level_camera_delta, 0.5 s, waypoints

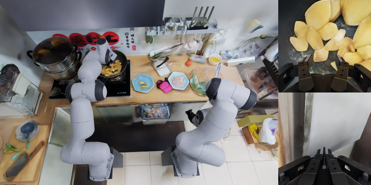R 417 1262 451, -19 71 68, 19 70 -68, 2. L -287 1068 876, 0 98 19, -51 16 -85, 50. Camera 1531, -2 88 47, 100 2 0

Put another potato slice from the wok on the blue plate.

R500500500500500500498 L501529513503500500500
